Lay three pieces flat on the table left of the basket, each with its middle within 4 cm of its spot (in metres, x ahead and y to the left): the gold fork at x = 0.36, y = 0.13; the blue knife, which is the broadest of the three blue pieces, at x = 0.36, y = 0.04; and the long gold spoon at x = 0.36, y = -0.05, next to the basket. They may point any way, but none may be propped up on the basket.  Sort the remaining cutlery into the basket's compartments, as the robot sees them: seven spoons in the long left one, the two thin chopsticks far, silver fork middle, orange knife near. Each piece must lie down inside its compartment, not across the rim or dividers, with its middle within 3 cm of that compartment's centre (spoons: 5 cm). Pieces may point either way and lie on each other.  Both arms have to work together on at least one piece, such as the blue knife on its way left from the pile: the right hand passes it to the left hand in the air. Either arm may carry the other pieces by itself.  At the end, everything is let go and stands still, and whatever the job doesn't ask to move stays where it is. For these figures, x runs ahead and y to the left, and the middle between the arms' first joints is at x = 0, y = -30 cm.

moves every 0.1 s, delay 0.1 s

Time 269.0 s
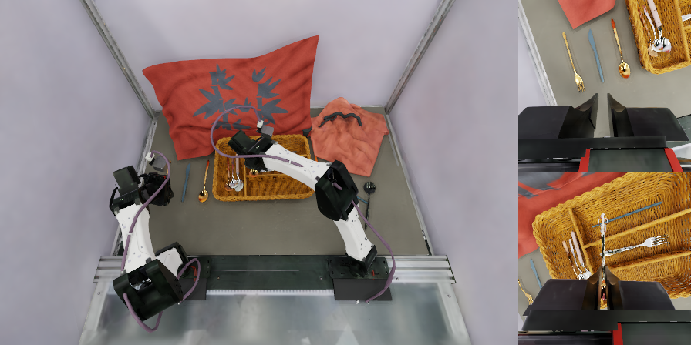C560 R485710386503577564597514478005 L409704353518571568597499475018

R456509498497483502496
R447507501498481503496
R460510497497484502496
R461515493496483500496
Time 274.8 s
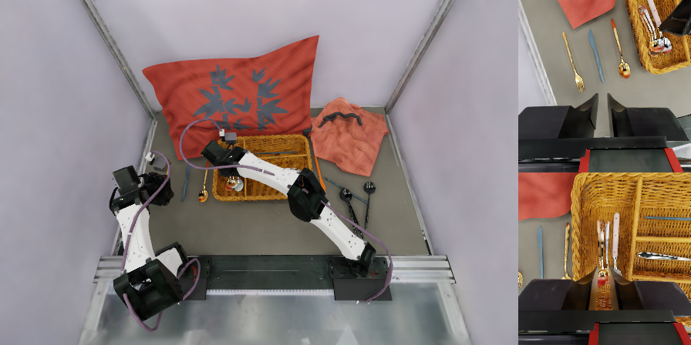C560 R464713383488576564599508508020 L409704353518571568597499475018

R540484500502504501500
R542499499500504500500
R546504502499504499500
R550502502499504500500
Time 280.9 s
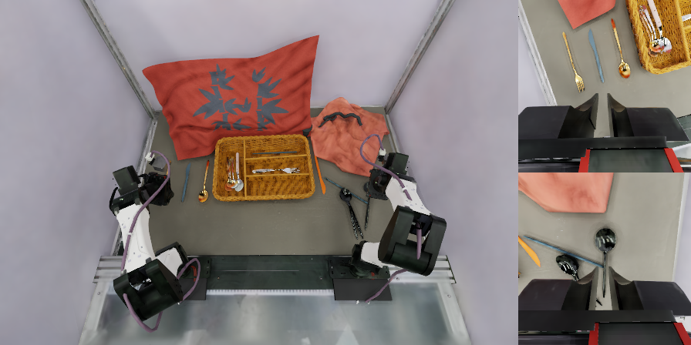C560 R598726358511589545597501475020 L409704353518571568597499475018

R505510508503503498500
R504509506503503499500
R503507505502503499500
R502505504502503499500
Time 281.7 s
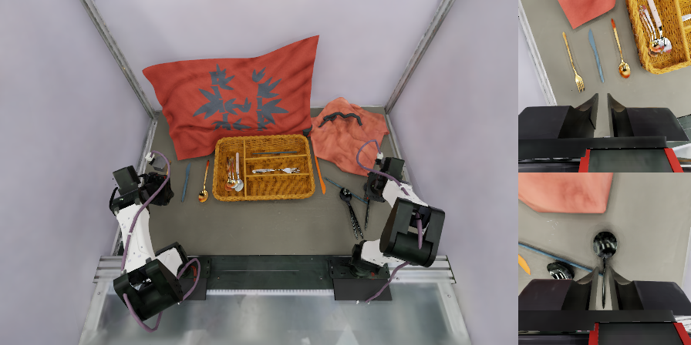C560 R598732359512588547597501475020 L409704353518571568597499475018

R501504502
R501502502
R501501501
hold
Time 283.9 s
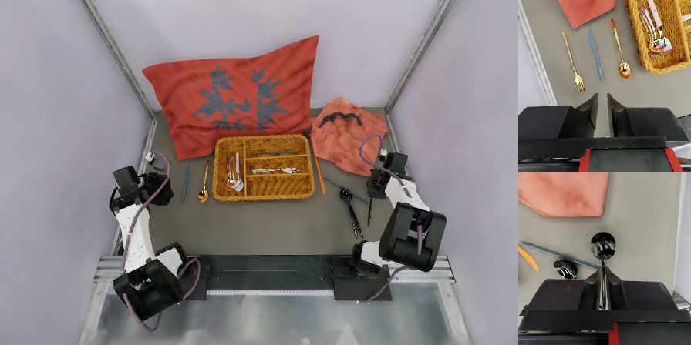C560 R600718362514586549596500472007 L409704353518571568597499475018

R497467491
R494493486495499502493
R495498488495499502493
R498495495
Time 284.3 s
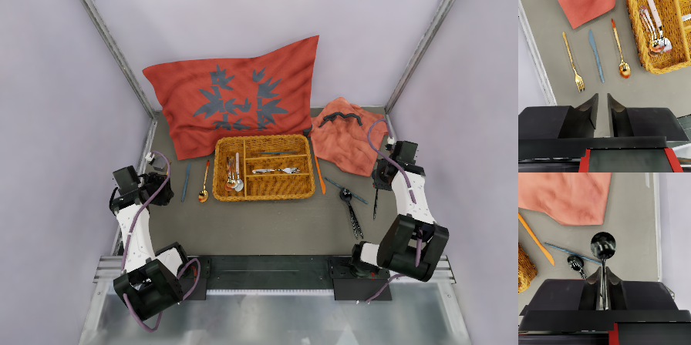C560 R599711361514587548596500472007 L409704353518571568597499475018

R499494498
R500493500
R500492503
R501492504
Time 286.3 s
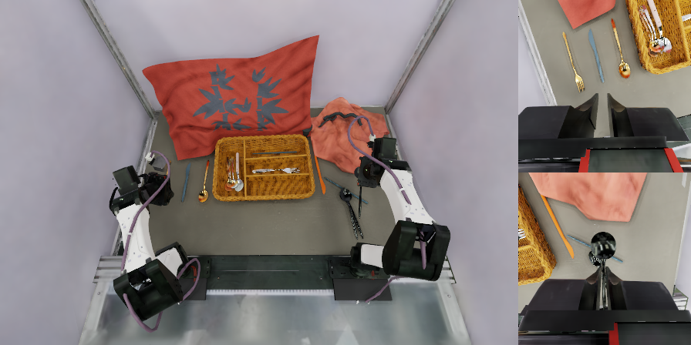C560 R582710363504587548598506481007 L409704353518571568597499475018

R469503513501503503493
R469505513500504504493
R462505515500503504493
R468505513500503503493
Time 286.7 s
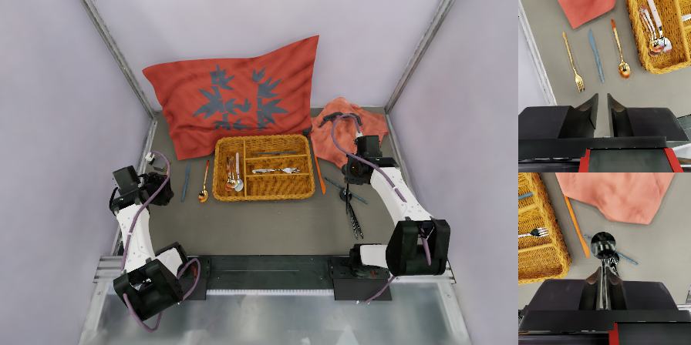C560 R569709367498587550598510485007 L409704353518571568597499475018

R469504514500503503493
R469505514500504503493
R462505516500502504493
R468505513500502503493
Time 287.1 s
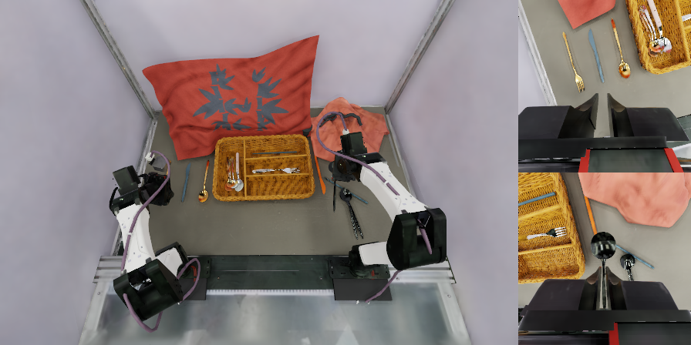C560 R558709370494587550598514487007 L409704353518571568597499475018

R468505513500503503493
R467505514501503503493
R460505516501502504493
R468506513500502503493
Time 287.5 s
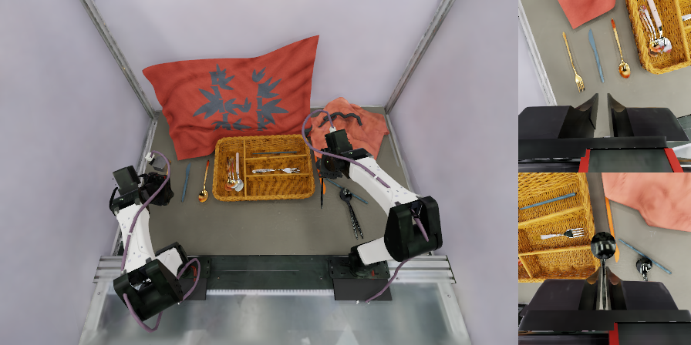C560 R546709373489586550598518490007 L409704353518571568597499475018

R468506514500503503493
R467505515500503503493
R459506516500502504493
R466507513500501503493
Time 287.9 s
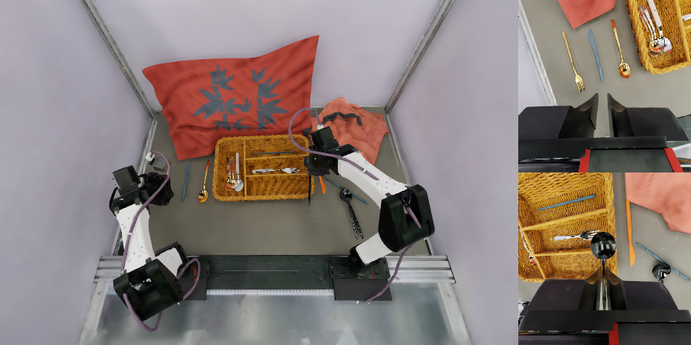C560 R537709376485585550597521492007 L409704353518571568597499475018

R467507513500502503493
R466507513500502503493
R458506516500501504493
R466507513500501503493
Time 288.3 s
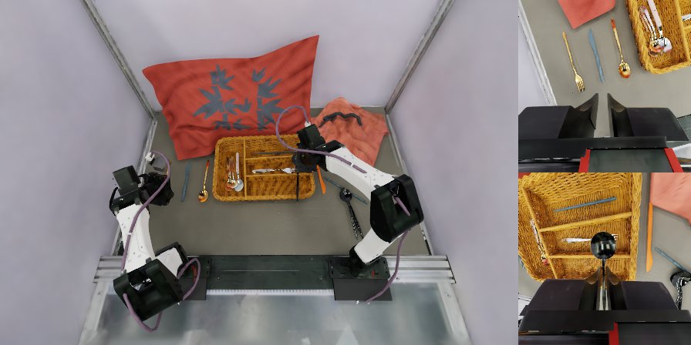C560 R526710379481585550597525494007 L409704353518571568597499475018

R466508512500501503493
R465508512500501503493
R457507514500501504493
R464508512500501503493
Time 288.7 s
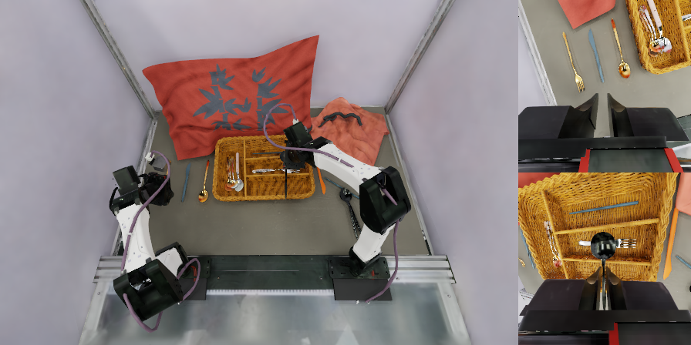C560 R515710383476584550596529497007 L409704353518571568597499475018

R464509511499501503493
R464509512499501503493
R458508514499500504493
R466510508498500503493
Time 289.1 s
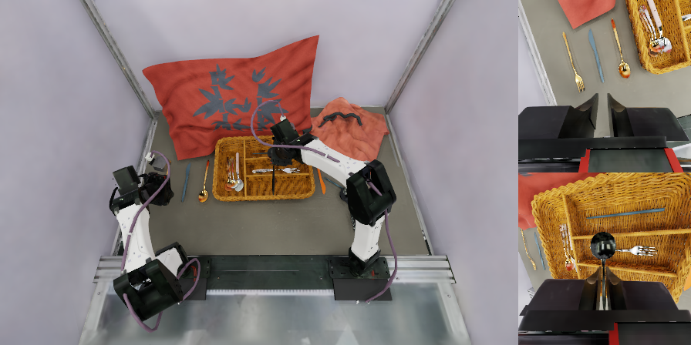C560 R501709388471581550594533500007 L409704353518571568597499475018

R465512506497500502493
R463512507497500503493
R456511510497499504493
R466514504497499502493
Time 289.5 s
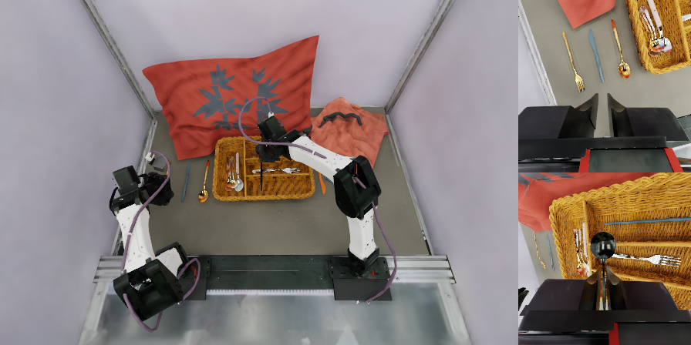C560 R491709391467580551593537502007 L409704353518571568597499475018

R467515503496499502493
R465515503495499502493
R458513508496499503493
R466515504496499502493
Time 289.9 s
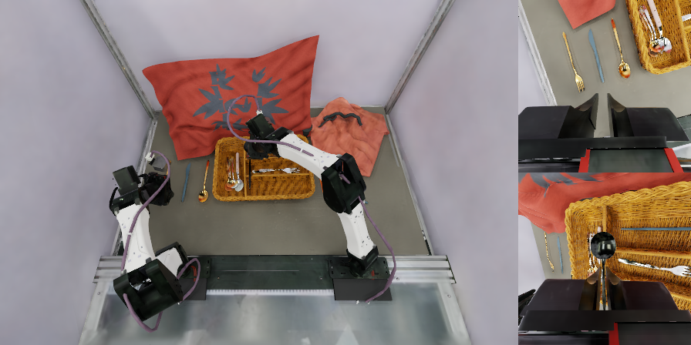C560 R479709395462578550591541505007 L409704353518571568597499475018

R467519500495498501493
R466520500494498500493
R461518505495498501493
R472519500495499500493
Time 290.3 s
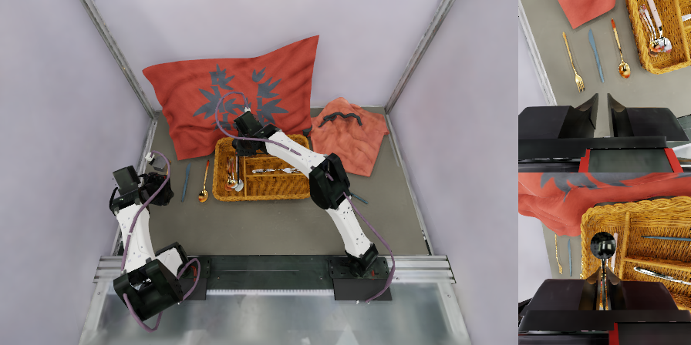C560 R465708400456575549589546509007 L409704353518571568597499475018

R484531494494500497493
R493537492494501494493
R492536497496501495493
R492536499496501495493
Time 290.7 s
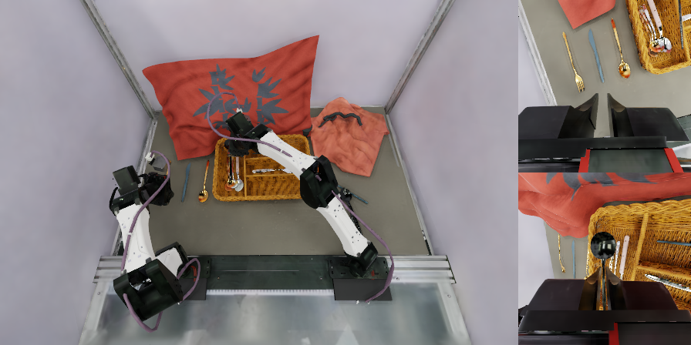C560 R461712399456576547589545510007 L409704353518571568597499475018

R494533498497501495493
R496526498498502495493
R499524497498502496493
R500522498499502496493
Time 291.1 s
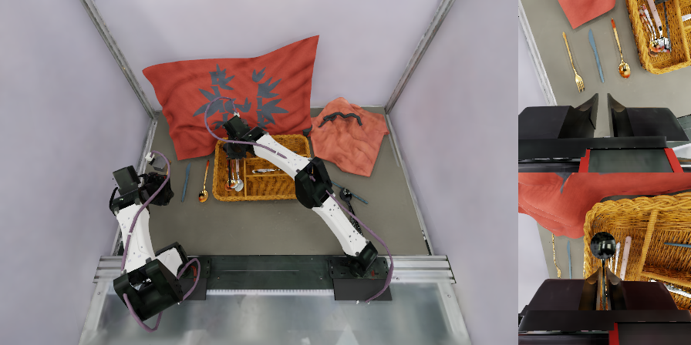C560 R459718399457578545589544509007 L409704353518571568597499475018

R500522498499502497493
R500525498499502497493
R500528498498502497493
R501529498498502497493
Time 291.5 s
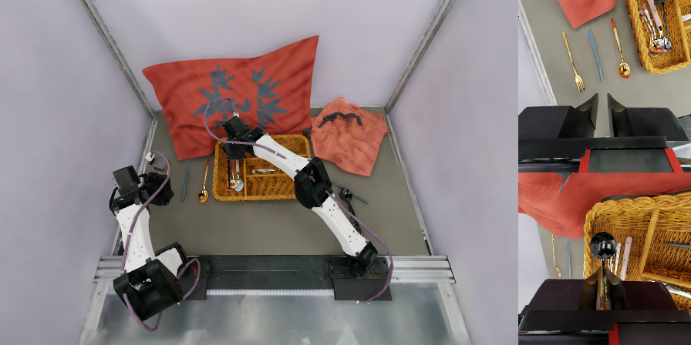C560 R459718400457578546589544510007 L409704353518571568597499475018

R501527497498502497493
R501526497498502497493
R501524497498502496493
R501522498498502497493
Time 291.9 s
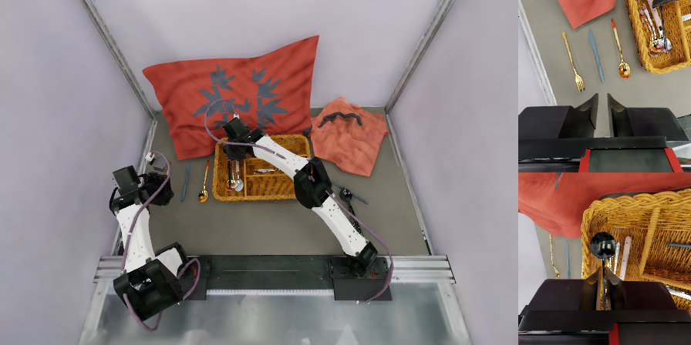C560 R459720399457578546590543509007 L409704353518571568597499475018

R501521498498502497493
R501520497498502497493
R501517497498501497493
R501511498
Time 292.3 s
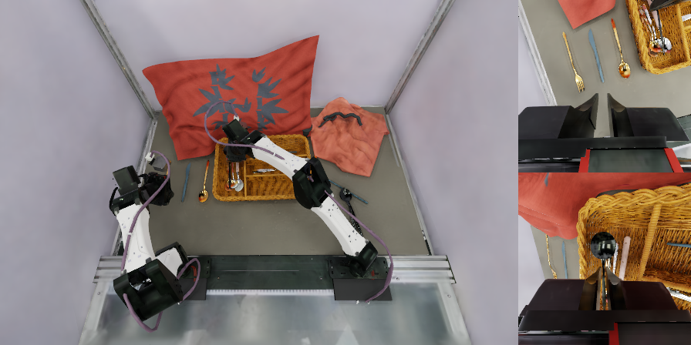C560 R459724399460580545591542508007 L409704353518571568597499475018

R501504499
R501498501
R501495501
R501495501
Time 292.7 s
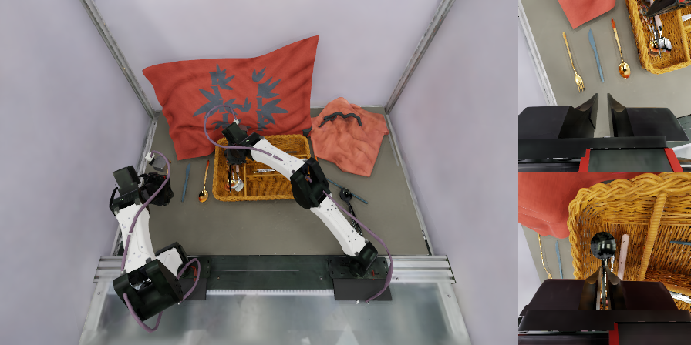C560 R459726398461581544591540507007 L409704353518571568597499475018

R501495501
R500495501
R500495501
R501495501
R500495501
R500495501
R500495501501500501514
R500495501501500501513
R500496501501500501512
R500496501
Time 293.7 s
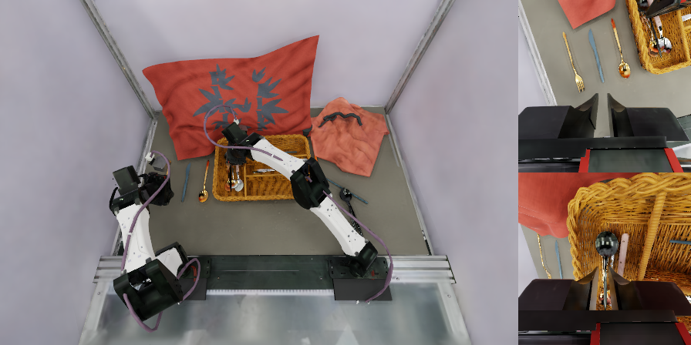C560 R459726398461581544591540507019 L409704353518571568597499475018

R500496501
R500496501
R500474501505502501500
R501453501508503501500
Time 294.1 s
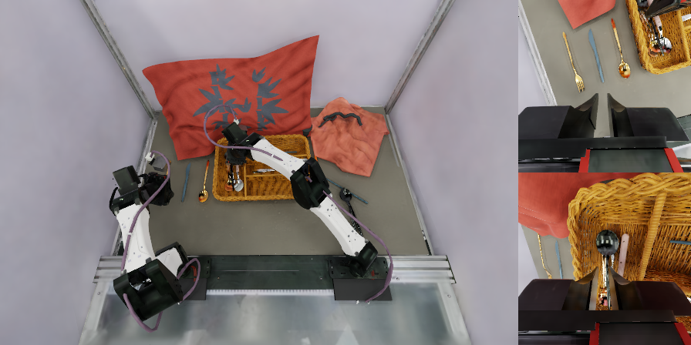C560 R459726399461581544591540507019 L409704353518571568597499475018

R513444496509504500500
R524442489509503499500
R536459481506501497509
R540477481504500496509
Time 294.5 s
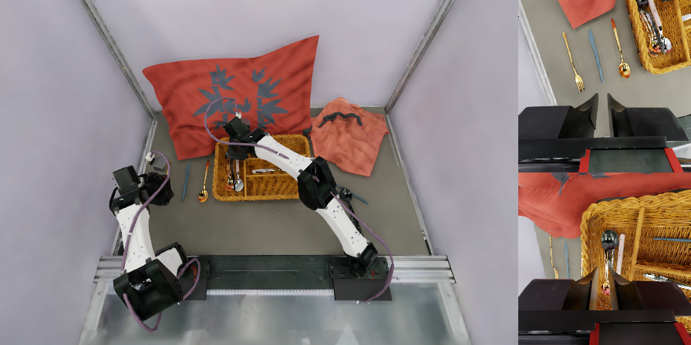C560 R465711396463577551591540507022 L409704353518571568597499475018

R540495484503498495506
R541506486502498494500
R544509487501497493500
R546504490502498494500
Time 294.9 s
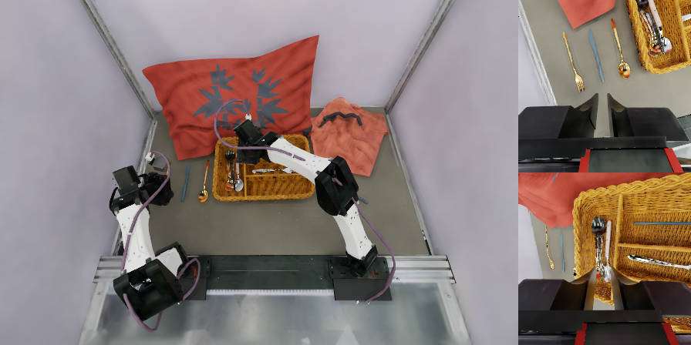C560 R477710388466579550593535508028 L409704353518571568597499475018

R534497496503498496500
R532496494503497497500
R533498492502497496500
R542505485501496494500
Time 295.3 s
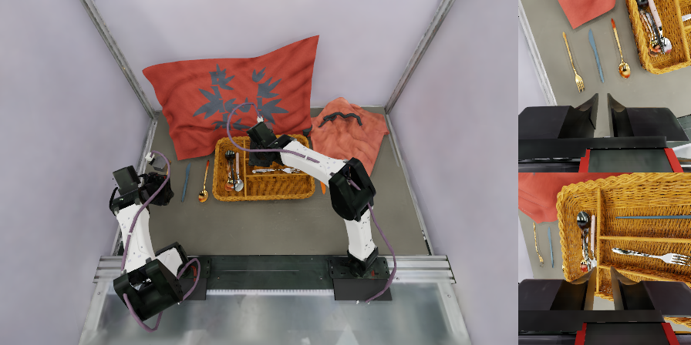C560 R487709385467579552594533509028 L409704353518571568597499475018

R535504489500497495500
R535503490501497496500
R534503489500496496500
R541507483499496494500
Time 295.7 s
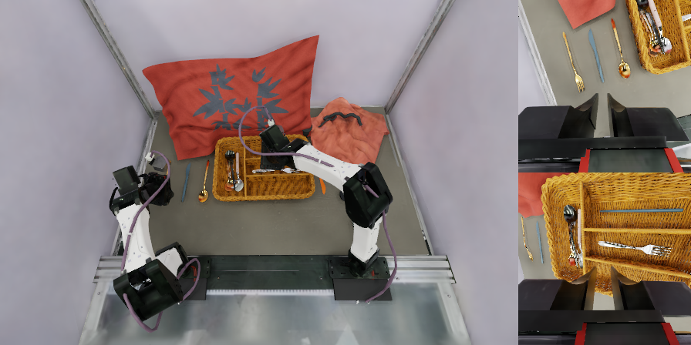C560 R498709381470580552595529510028 L409704353518571568597499475018

R533506487499496495500
R533505487499496495500
R535507485499495495500
R543510481498495493500
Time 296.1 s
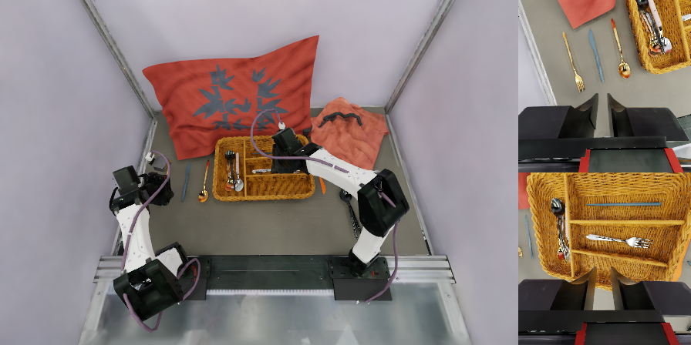C560 R510708377473581552596525511028 L409704353518571568597499475018

R534508485498496494500
R533506486498496495500
R535509483497495494500
R544514477496495492500
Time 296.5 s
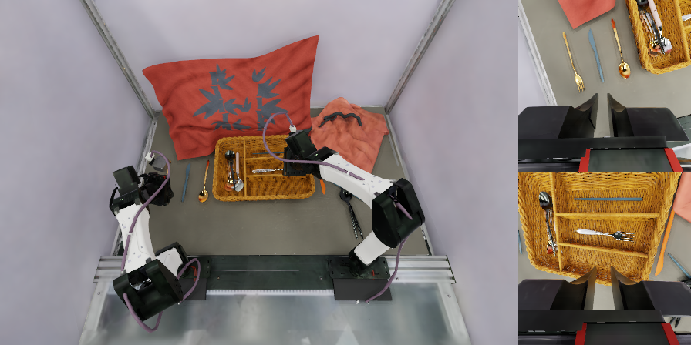C560 R519707374474581553597523513028 L409704353518571568597499475018

R536512481496496493500
R535510481496495493500
R536512479495495493500
R545515475494495492500
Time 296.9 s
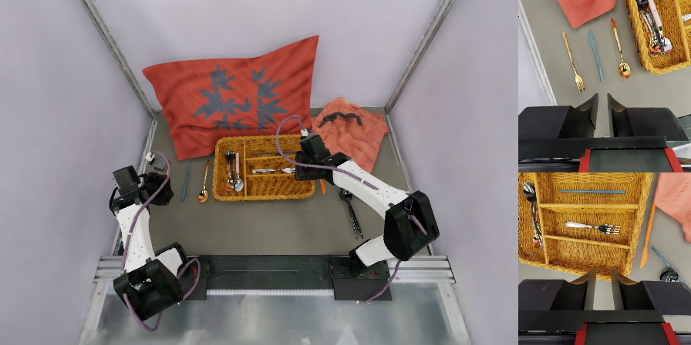C560 R530707370477581554597519514028 L409704353518571568597499475018

R537514478494496493500
R535513478495495493500
R535514477494494493500
R543516473493494492500
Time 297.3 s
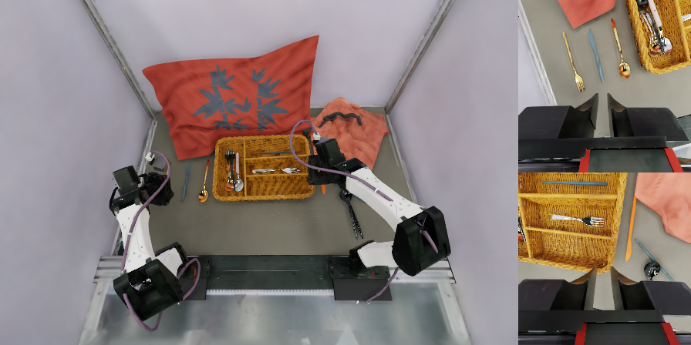C560 R542708365480582554598514515028 L409704353518571568597499475018

R535514477493495494500
R534514477494494494500
R533516476493493494500
R533518475493494494500
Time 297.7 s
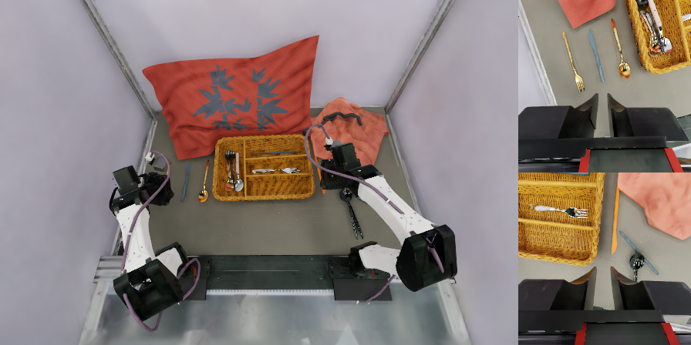C560 R554708361484583554598509515028 L409704353518571568597499475018

R536520474493494494500
R534522475493493494500
R530523476492494495500
R525523478492493496500
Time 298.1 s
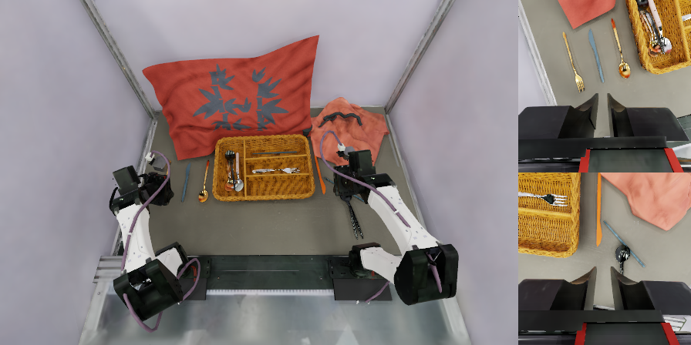C560 R566711356489584554599504514028 L409704353518571568597499475018

R518521481493493497500
R515521483493493498500
R511518485494494498500
R508517487494494499500
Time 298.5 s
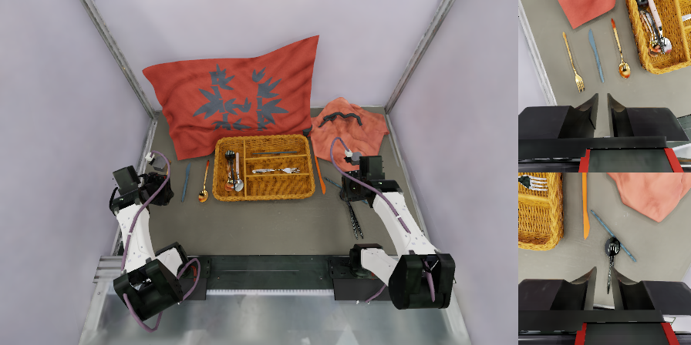C560 R573714353491585552599501516028 L409704353518571568597499475018

R506515488494495500500
R506514489495495500500
R505514489495496500500
R505515489495496500500
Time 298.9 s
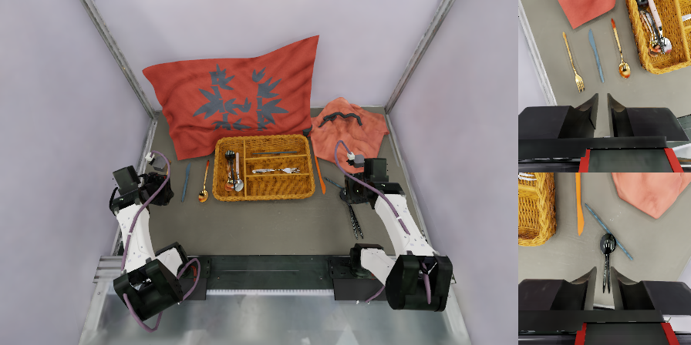C560 R575715351492585552599499517028 L409704353518571568597499475018

R503514490495496501500
R501512492495497501500
R499510493495497502500
R497509494496497502500
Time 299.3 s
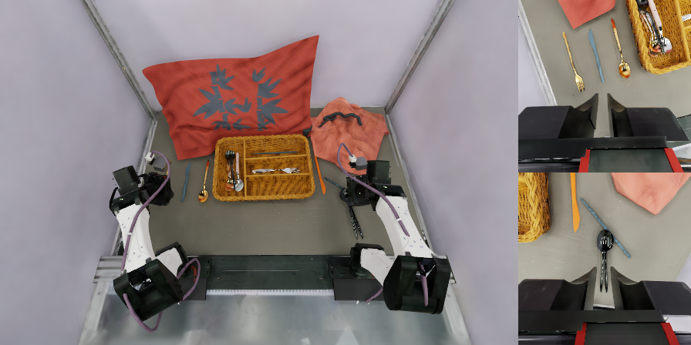C560 R577717350492586551598498518028 L409704353518571568597499475018

R497509494496497502500
R497509494496497502500
R497510494495497502500
R498509495495498502500
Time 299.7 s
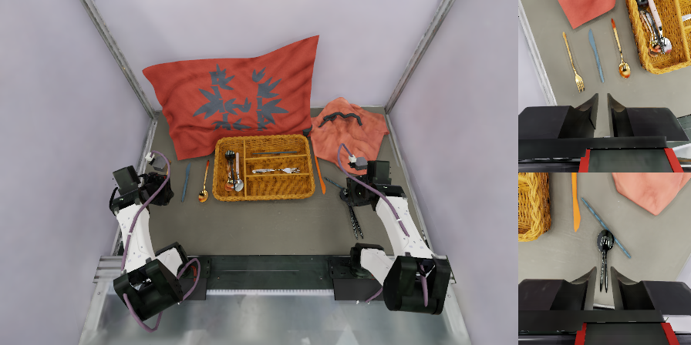C560 R577717350492585551598498519028 L409704353518571568597499475018

R498508496496498501500
R499506496497499501500
R499503497
hold
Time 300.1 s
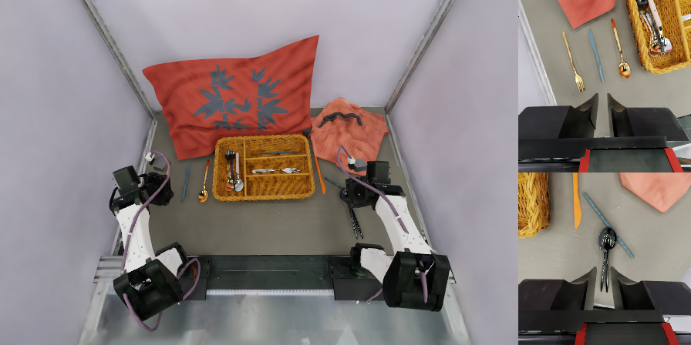C560 R576719349490587548598500521028 L409704353518571568597499475018

hold
hold
R503512502499503500500
R505521504500504500500
R506525506500505500500
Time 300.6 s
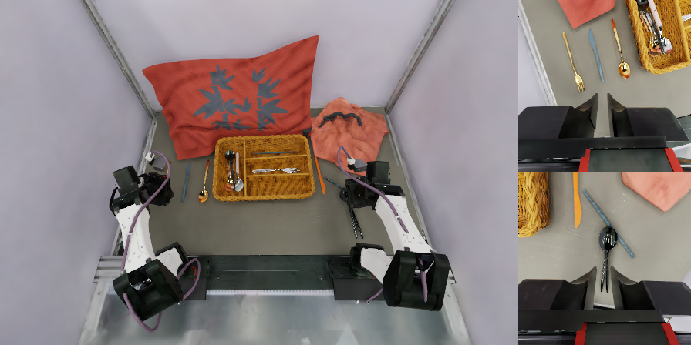C560 R576720349489588547598501520028 L409704353518571568597499475018

R505521508502505499500
R504514513505504499500
R503509513506503499500
R503508511505503499500
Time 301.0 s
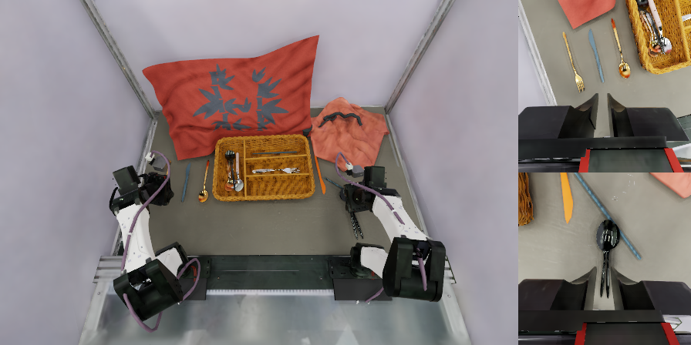C560 R577729348490589544598502519028 L409704353518571568597499475018

R503506510505503499500
R503504510505503499500
R503504509504503499500
R503505508504503499500
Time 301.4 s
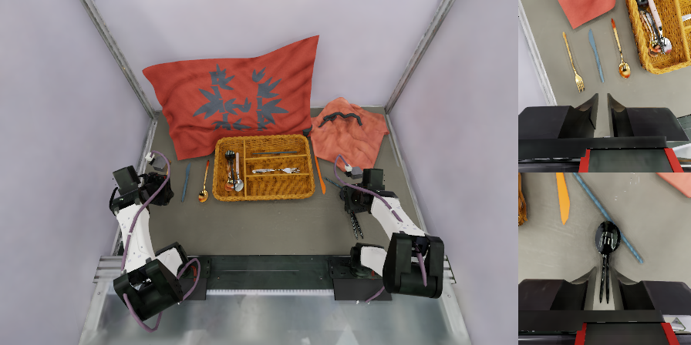C560 R577731348490588545598502519028 L409704353518571568597499475018

R503504507503503499500
R503504506503503499500
R503503507503503499500
R503501507503503499500
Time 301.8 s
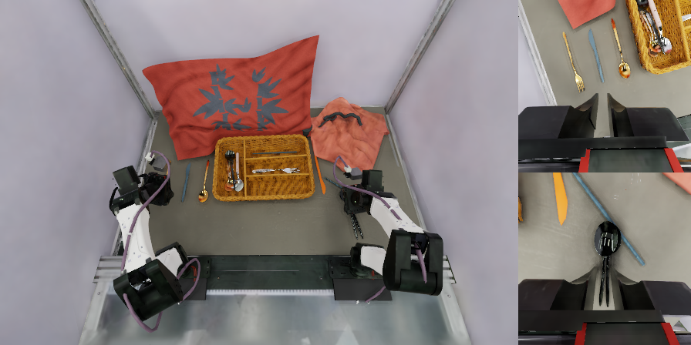C560 R577733349490588546598502519028 L409704353518571568597499475018

R503500506503503499500
R503498506503503499500
R503498506503503499500
R502498506502503499500
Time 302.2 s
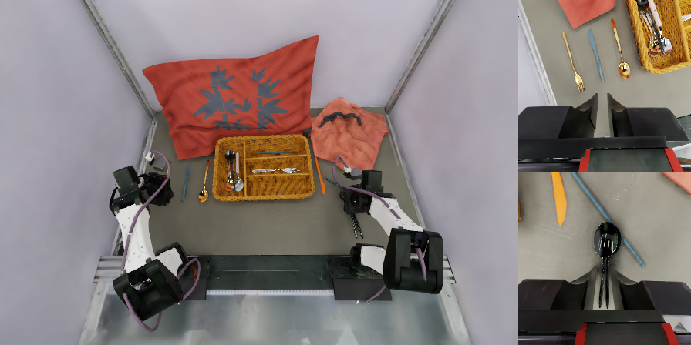C560 R577734349490588546598501519028 L409704353518571568597499475018

R503498505502503499500
R502499505502503499500
R501499503
R501499502
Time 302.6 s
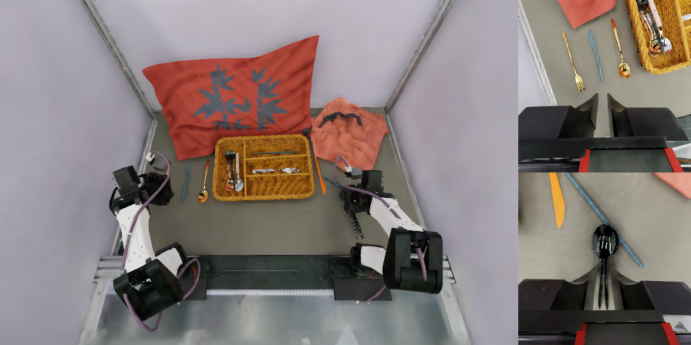C560 R578734350491587548599500517028 L409704353518571568597499475018

hold
hold
hold
R499500500500500500472
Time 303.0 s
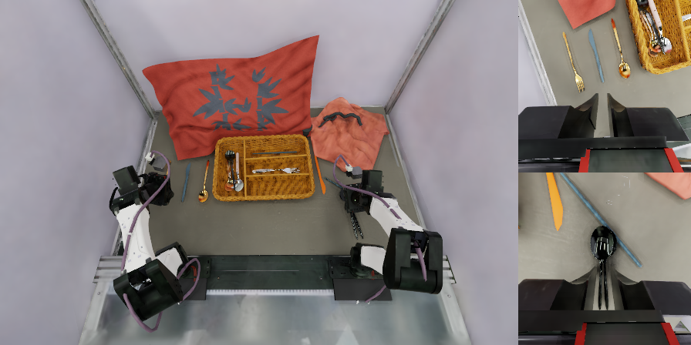C560 R578734350492587548599500516028 L409704353518571568597499475018

R499500500500500500472
R500500500500500500483
R500500500500500501494
R500500500500500501494
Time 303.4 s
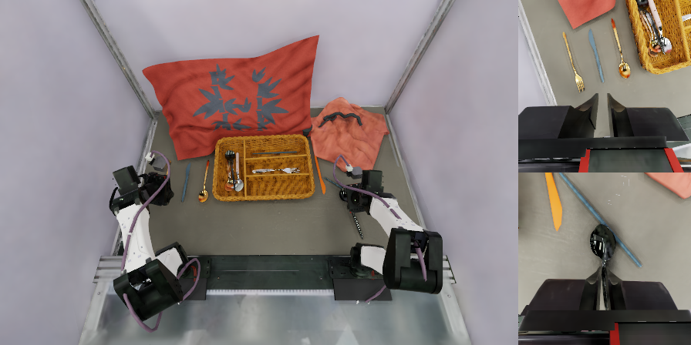C560 R578734350493587548599500515007 L409704353518571568597499475018

R499500500500499501494
R498476500
R498452500
R498429500
R499414504
